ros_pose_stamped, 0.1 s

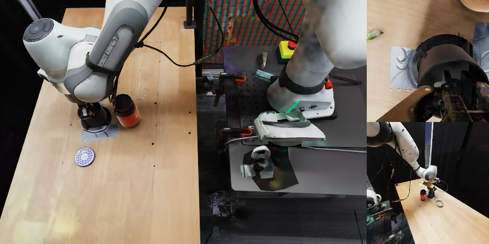R 661 113 55, 0 3 -100, -33 94 3, 19. Camera 323 466 747, 4 -44 -90, -100 -7 -1
pose: {position: {x: 0.6609, y: 0.1128, z: 0.0547}, orientation: {x: -0.169, y: 0.986, z: 0.014, w: 0.005}}
gripper: {position: 0.0192}

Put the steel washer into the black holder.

pose: {position: {x: 0.6672, y: 0.1104, z: 0.0408}, orientation: {x: -0.173, y: 0.985, z: 0.001, w: 0.000}}
gripper: {position: 0.0342}
